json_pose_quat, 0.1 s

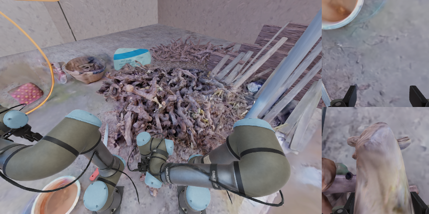R 132 -7 213, -29 -9 -95, -9 99 -6, 73. L 269 700 378, 0 -1 -100, 19 98 -1, 74. Camera -114 -67 1073, 70 0 -71, 0 -100 0
{"right": {"position": [0.132, -0.007, 0.213], "rotation": [0.151, 0.042, -0.987, 0.038], "gripper": 0.073}, "left": {"position": [0.269, 0.700, 0.378], "rotation": [0.001, -0.095, -0.996, 0.003], "gripper": 0.074}}

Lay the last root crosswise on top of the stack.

{"right": {"position": [0.132, -0.007, 0.209], "rotation": [0.151, 0.042, -0.987, 0.037], "gripper": 0.034}, "left": {"position": [0.269, 0.699, 0.378], "gripper": 0.073}}
